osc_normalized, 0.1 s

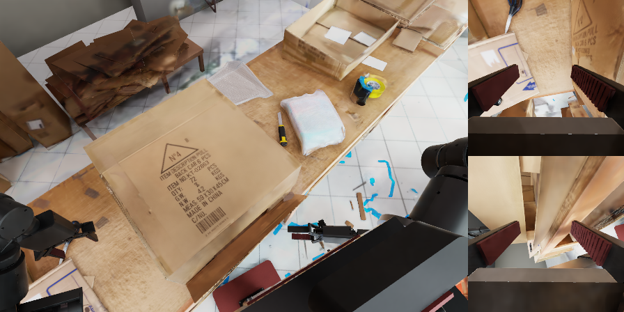R 143 -163 123, 54 77 -34, -20 -27 -94, 86. L 371 478 319, -1 1 -100, 5 -100 -1, 86. Camera 28 137 1110, 45 -23 -86, -46 -89 0

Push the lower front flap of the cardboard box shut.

[0.026, 0.015, 0.003, 0.000, 0.000, 0.000, -0.29, 0.000, 0.000, 0.000, 0.000, 0.000, 0.000, -1.00]
